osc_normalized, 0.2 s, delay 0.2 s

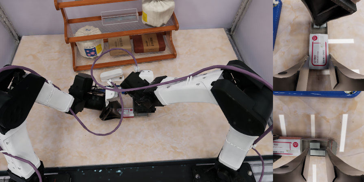R 267 -53 34, 54 3 -84, -1 -100 -4, 29. L 262 33 22, -1 -92 -40, -100 1 1, 38. Camera -128 -8 745, 56 -3 -83, -6 -100 0

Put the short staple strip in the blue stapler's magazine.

[0.003, -0.002, 0.003, 0.001, 0.005, 0.006, 0.36, 0.000, 0.000, 0.000, 0.000, 0.000, 0.000, 0.21]
